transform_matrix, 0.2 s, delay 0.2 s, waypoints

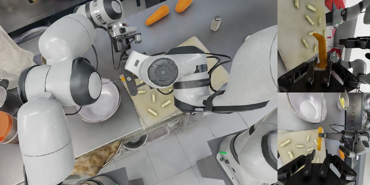R 399 -36 205, 55 7 -84, 84 1 55, 44. L 438 35 139, -83 6 -55, -56 -2 83, 40. Camera 1 2 886, 42 2 -91, -27 -95 -14
right matrix: -0.051 0.837 0.545 0.399 0.997 0.015 0.071 -0.036 0.051 0.547 -0.835 0.205; gripper: 0.044
left matrix: -0.037 -0.556 -0.831 0.438 -0.998 -0.024 0.060 0.035 -0.053 0.831 -0.554 0.139; gripper: 0.040

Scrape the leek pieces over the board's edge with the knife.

right matrix: -0.045 0.849 0.527 0.404 0.996 -0.002 0.089 -0.024 0.077 0.529 -0.845 0.196; gripper: 0.045
left matrix: -0.002 -0.536 -0.844 0.438 -1.000 -0.004 0.005 0.026 -0.006 0.844 -0.536 0.145; gripper: 0.000
